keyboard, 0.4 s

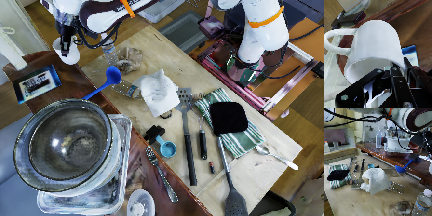R -392 643 574, -41 90 -11, 19 -3 -98, 13. Camera 917, 0 89 45, 100 0 0

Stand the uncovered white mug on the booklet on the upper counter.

> a18 f28 s10 x13
